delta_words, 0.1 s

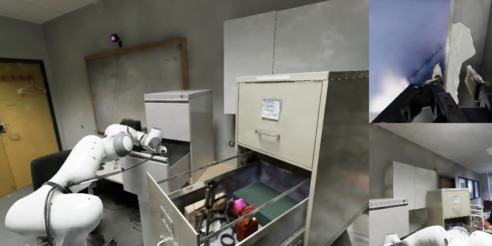R -277 649 1226, -20 98 6, -86 -20 47, 40. Camera 764, -1 23 97, 100 5 0

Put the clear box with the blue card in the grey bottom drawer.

R right 2 down 1 tipaway 0 open 1
